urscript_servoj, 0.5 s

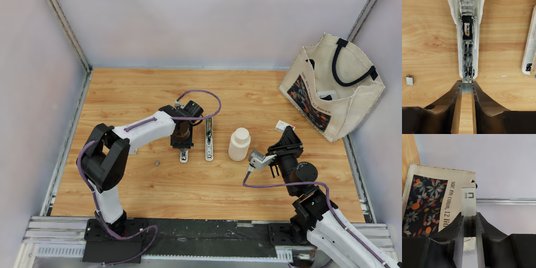R joints 33 27 10 17 20 -90, 269 -245 235, 97 22 -1, 1 0 100, 15. L joints -38 104 74 -44 -12 -35, 293 95 69, 32 1 -95, -1 -100 -1, 12. Camera -174 10 970, 50 2 -86, 2 -100 -1
servoj([0.5695, 0.4648, 0.1720, 0.3039, 0.3435, -1.5665]) # right
rq_move(214) # right
servoj([-0.6679, 1.8233, 1.2859, -0.7696, -0.2070, -0.6178]) # left
rq_move(223) # left

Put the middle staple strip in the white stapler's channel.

rq_move(223) # right
servoj([-0.6571, 1.8588, 1.2638, -0.6923, -0.1999, -0.6058]) # left
rq_move(231) # left
